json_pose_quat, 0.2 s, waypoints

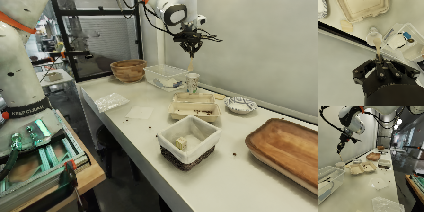R 816 -93 240, 42 17 -89, -36 93 1, 11. Camera 19 -688 405, 58 68 -46, 74 -67 -5
{"arm": {"position": [0.816, -0.093, 0.240], "rotation": [0.226, -0.177, 0.957, 0.046], "gripper": 0.011}}

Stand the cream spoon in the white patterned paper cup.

{"arm": {"position": [0.830, -0.099, 0.229], "rotation": [0.236, -0.155, 0.959, 0.038], "gripper": 0.001}}
